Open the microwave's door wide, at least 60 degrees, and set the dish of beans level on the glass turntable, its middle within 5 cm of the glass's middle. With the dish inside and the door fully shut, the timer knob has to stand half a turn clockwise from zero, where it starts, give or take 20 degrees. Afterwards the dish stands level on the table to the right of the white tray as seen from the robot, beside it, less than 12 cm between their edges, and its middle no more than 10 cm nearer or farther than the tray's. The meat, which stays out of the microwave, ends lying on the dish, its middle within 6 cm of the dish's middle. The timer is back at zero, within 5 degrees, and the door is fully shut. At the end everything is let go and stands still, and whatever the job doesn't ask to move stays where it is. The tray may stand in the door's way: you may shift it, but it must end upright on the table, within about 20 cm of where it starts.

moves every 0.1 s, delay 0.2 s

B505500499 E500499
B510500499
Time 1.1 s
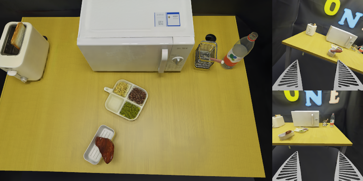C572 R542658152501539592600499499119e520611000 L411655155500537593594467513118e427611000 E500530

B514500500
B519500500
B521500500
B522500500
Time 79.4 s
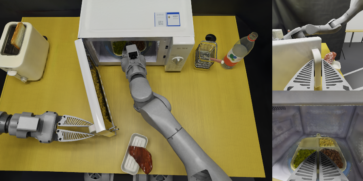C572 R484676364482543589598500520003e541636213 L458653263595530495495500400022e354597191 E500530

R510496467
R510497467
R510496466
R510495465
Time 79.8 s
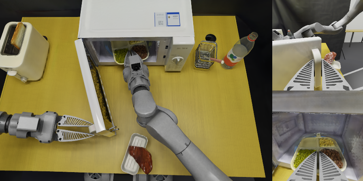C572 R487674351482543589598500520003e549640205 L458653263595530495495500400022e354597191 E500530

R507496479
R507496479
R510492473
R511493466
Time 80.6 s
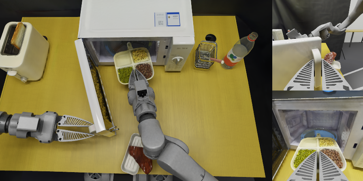C572 R492672327481543588598500520003e562644188 L458653263595530495495500400022e354596191 E500530

R507491480
R509489481
R512483476
R513481470e508501474
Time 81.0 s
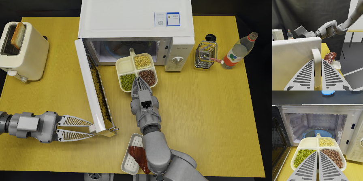C572 R496669317481543588598500520003e566645180 L458653263595530495495500400022e354595192 E500530

R508488481e499504480
R507493478
R511487474500501501497
R515485469
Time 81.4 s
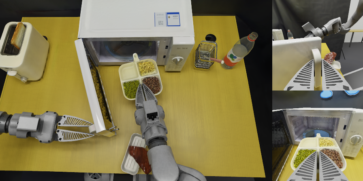C572 R500664307482543589598500520003e570644172 L458653263595530495495500400022e354595192 E500530

R509491481e502500479
R511495481e502499473
R515495474
R518496468
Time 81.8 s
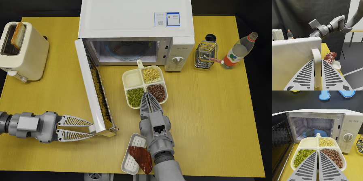C572 R504660298482543589598500520003e574642163 L458653263595530495495500400022e354595192 E500530

R511498480
R511500480e506490471
R517495476e509484461
R519499468
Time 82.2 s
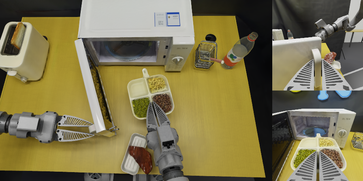C572 R510660288482543588598500520003e579637151 L458653263595530495495500400022e354595192 E500530

R510502478
R511502477
R517496475
R518500468
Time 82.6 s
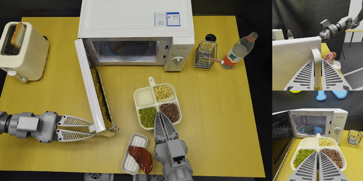C572 R516660279482543589598500519003e583630137 L458653263595530495495500400022e354595192 E500530

R510503477
R511502476 L506501501500498500490
R517495475 L511501502500496500490
R520499468 L513501502499496500490
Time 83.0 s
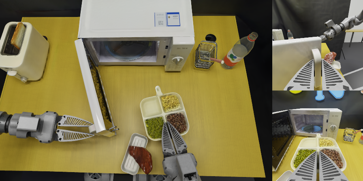C572 R522660269482543588598500520003e585619123 L458653263595530495495501400022e354595192 E500530

R513502478 L508501501
R513502478 L513500503499495500490
R517497476e492461470 L522500506499491500490
R522500470e487455467 L525501507499490500490
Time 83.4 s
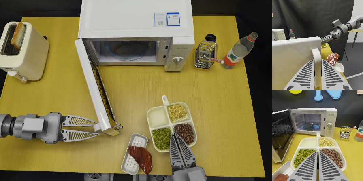C572 R528661259482543588598500520003e582606109 L463653264595531500500501400022e353594190 E500530

R518510474 L528501510499489500490
R515517480 L531501513499487500490e500513490
R513518484 L533500514499487500490e502519490
R508508492 L522501508499491498490
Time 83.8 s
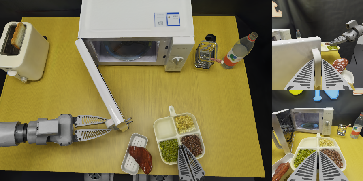C572 R535663249482543588598501520003e578593099 L473653267594531514514501401022e353594188 E500530

R504515498e489511495 L520501510499492499490
R501524500e488521498 L526501516499489499490
R505528503503501499497 L532500520499487500490
R503512506503501499497 L519500512500492500490e507522500
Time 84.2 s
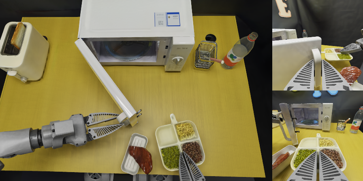C572 R537673243482545588598501520003e575593096 L483653273591531527528500404022e354600186 E500530

R501510507503500500497 L518500513500492500490e510525501
R499518506 L524501520499488499490
R499523506 L529500524499487499490
R500509508503500499497 L518499515499492500490
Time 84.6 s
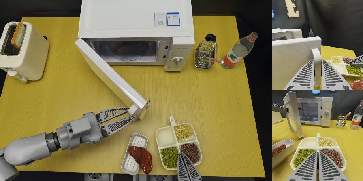C572 R537683243483544588598501519003e572600097 L493653279586531540542501409022e357609187 E500530

R500502508 L517499517500492500490
R500503506 L521500524500489500490
R501506506 L525499528499487500490
R501501507 L516499517499492500490
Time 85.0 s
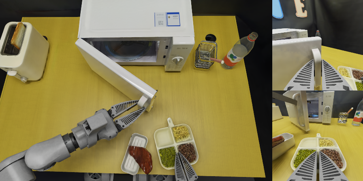C572 R536691243482544588598501519003e571605099 L501653287580530552554500416022e364619191 E500530

R501499505 L514499519500492499490
R501500503 L518500526500489499490
R501501503 L521500531499487500490
R501501502 L513499520499492500490
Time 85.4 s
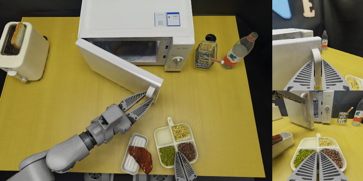C572 R536692244483543589598500519003e571607100 L508653296572530563566500425022e374628197 E500530

R501501501500500500514 L512499521499492500490e530516508
R501501501500500500513 L514500529500489500490e540518510
R501501501500500500511 L516500534500487499490
R502500502 L510500522499492499490
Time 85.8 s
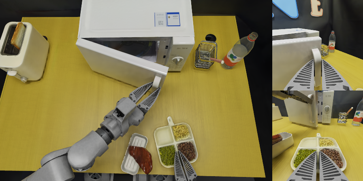C572 R536692244482542589598501519009e570608100 L514653306562531572576500435022e387635202 E500530

R503500502 L509500522499492500490
R503500502 L509500528500489500490
R503500502 L509499528500489500490
R503500502 L507500523499492499490
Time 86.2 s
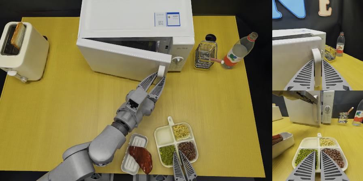C572 R536692244482542589598501520014e570608100 L518653316552530580584500446022e401639206 E500530

R503500502 L505500519499493499490
R503500502 L504500516500494500490
R503500502 L503500513500495500490
R503500502 L502500508
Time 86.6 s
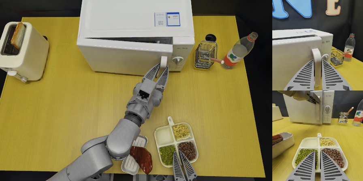C572 R536692244482542589598501520014e570608100 L521653325542530585590500456022e412639210 E500530

R503500502 L501500506499498500490
R503500502 L501500506499498500490
R503500502 L501500507500498499490e510501500
R503500502 L501500506500498499490e510501499
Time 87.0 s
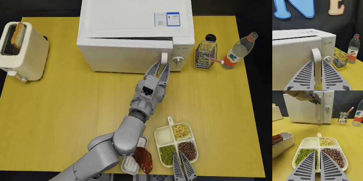C572 R536692244482542589598501520014e570608100 L521653328539531587591500459022e416639211 E500530

R503500502 L501500504
R503500502 L501500505499498499490
R503500502 L501500506499497500490
R503500502 L501500504500498500515
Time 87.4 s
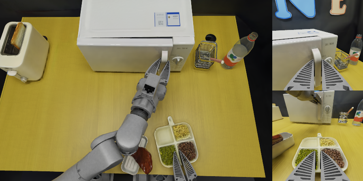C572 R536692244482542589598501520014e570608100 L522653330537530588592500461022e419639211 E500530

R503500502 L500500501500499500515
R503500502 L500500500500500499514
R503501502
R503500502
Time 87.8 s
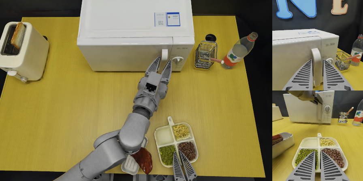C572 R536692244482542589598501520014e570608100 L522653331535530588593500463033e420639212 E500530

R503500502
R503500501
R503500501
R503500502
R503500502
R503500501
R503500501
R503500502
R503500502
R503500501
R503500501
R503500502
R503500502
R503500501
R503500501
R502489501 L495495487500499500507
R501477501500499498500 L490490474500498500507
R499479501 L492495478
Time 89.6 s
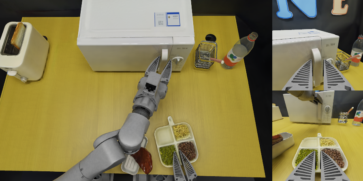C572 R536692244482542589598501519015e571607100 L522652331535530589593500463036e420639211 E500530

R494478498498497497514 L488497479499500501508
R492471497496494494514 L481493475499501501508
R490477496496495496508 L486496480499501501505
R488480494495494495520 L481498485500501501500
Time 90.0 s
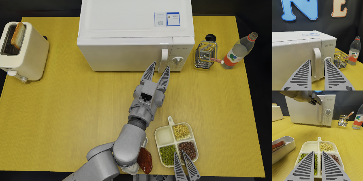C572 R536683244481545587597497523025e574601099 L517648322534530589593499464045e416642206 E500530

R488474495495492492519 L473496485500502501500e477507481
R485475494495492493510 L473497485500503501500e477505481
R485481493494492494516 L473500485499504501500
R485484494494491493515e505501505 L469499486499504501500
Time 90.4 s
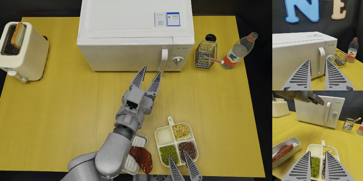C572 R532674242478553582594490532046e579593100 L508645316536530588593499462047e408645200 E500530

R483484494495491493508e505508508 L467498486500504501500
R485487497496492493510 L467499485500504501500
R484491497495491492509 L466500485499504502500
R484492499496491492505 L468500485499504502500
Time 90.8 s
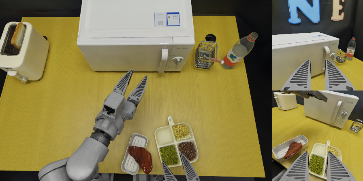C572 R526669239474563573589486544063e583593104 L496643311541530586590499457047e396644193 E500530

R483492500497490491509 L468500485500504501500
R483493500496489491509 L469501486500504501500
R487492504498490491505e530509568 L476501488499504501500
R487491507499490490510e532489581 L483502490499503501500e486494484
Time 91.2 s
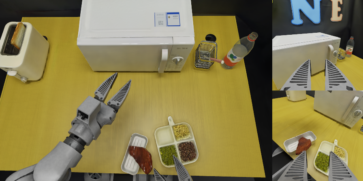C572 R519669234472574562581483557074e592600119 L482640306545530584588500453047e382640185 E500530

R484495501497490491509 L488502493e492497487
R488494505498491492505 L491503495
R489494506499492493509 L495502497
R490495505499494494509 L499502498
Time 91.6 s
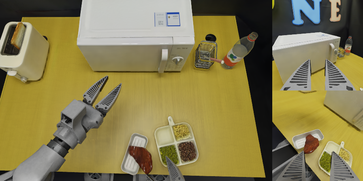C572 R513669232473581552571480568085e602599148 L475640303548530583587500450047e376637178 E500530

R490496504499495496505 L501502499
R492496505500496497500
R494493508501497497500
R496487517504498497500
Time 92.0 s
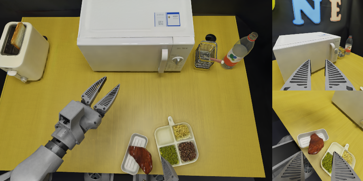C572 R509670229474586545563480575093e604592165 L474640303548530583587500450047e375637177 E500530

R495485520505498496500e499505537
R494484520505498496500e494518543
R494484520504497496500e493512547
R491482520505497497500e494505540
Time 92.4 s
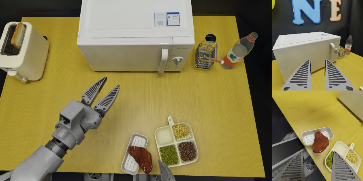C572 R508672227475588540561482577093e604596173 L474640303548531582587500450047e375637177 E500530

R492481520506497498500e497497531
R495482521506498498500e498493520
R497483522507500499500
R498490513504501500500
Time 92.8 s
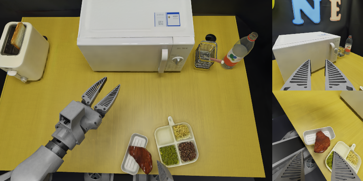C572 R507671227476589539557481580093e603599182 L474640303548531582587500450047e375637177 E500530

R499493510503501500500e499503499
R499495508e499506498
R499497505e499507497
R499499502e499507497
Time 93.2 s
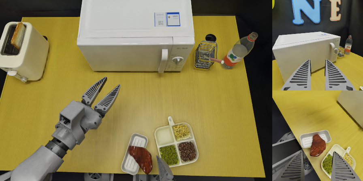C572 R507668231476588542557478579093e603597184 L474640303548531582587500450047e375637177 E500530

R499502497e499506497
R499502497
hold
R500496507
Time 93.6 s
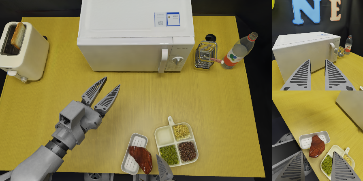C572 R506668231476587542558478579093e603598184 L474640303548531582587500450047e375637177 E500530

R500498504e499505498
Re499505497
Re499506497
Re499506497
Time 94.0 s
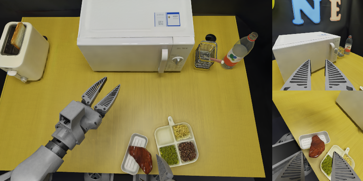C572 R506668232476587543558477579093e603597185 L474640303548531582587500450047e375637177 E500530

Re499506497
Re499506497
Re499506497
R497511505
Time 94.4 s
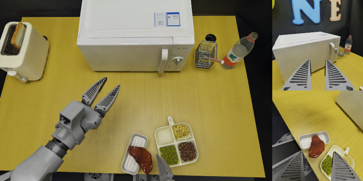C572 R507668232476587543558477578093e602597185 L474640303548531582587500450047e375637177 E500530

R495520509501501500500
R494520509
R495515505500502499500
R495511506
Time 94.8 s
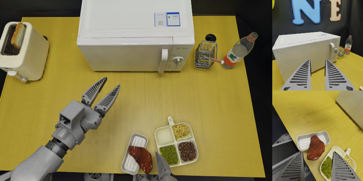C572 R506673234476587544558476578093e602601184 L474640303548531582587500450047e375637177 E500530

R496507510
R496505511
R497503509
R497502508
